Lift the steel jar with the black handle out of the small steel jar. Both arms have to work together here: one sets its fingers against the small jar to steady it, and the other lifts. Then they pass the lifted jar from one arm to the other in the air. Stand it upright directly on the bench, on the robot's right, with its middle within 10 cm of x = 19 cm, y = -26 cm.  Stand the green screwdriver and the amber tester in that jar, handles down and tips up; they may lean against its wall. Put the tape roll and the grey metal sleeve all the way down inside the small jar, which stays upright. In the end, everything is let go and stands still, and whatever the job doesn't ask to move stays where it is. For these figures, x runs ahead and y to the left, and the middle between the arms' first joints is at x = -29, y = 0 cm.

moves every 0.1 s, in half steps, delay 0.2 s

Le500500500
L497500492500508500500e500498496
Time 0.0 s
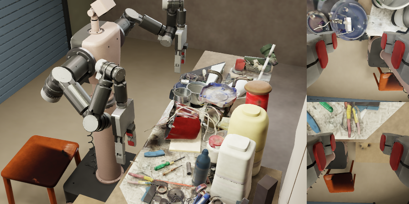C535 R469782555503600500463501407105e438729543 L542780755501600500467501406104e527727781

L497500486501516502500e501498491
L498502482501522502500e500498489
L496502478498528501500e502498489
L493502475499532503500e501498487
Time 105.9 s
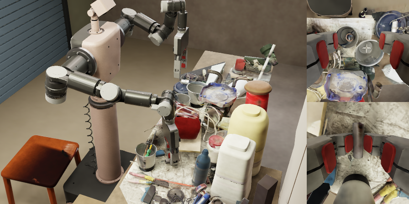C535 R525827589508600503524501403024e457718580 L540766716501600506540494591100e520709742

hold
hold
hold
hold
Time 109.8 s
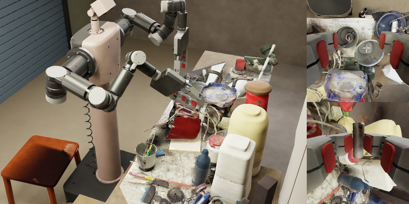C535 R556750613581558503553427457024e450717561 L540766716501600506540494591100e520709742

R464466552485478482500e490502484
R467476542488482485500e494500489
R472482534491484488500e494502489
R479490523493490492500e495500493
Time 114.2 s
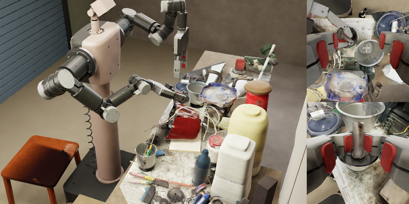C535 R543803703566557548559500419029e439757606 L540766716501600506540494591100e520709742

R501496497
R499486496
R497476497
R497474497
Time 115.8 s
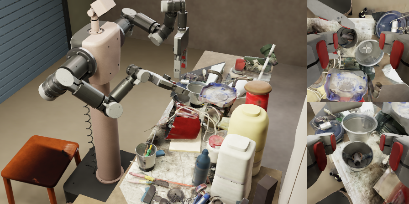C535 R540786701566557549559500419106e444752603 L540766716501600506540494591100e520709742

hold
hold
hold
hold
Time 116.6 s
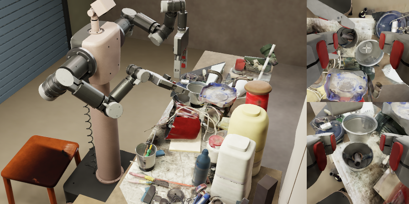C535 R540786701566557549559500419106e445751603 L540766716501600506540494591100e520709742

hold
hold
hold
hold
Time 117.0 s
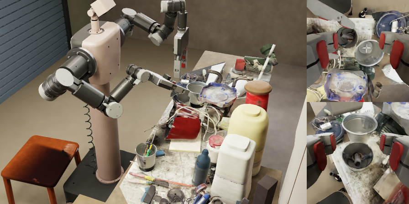C535 R540786701566557549559500419106e445751603 L540766716501600506540494591100e520709742

done
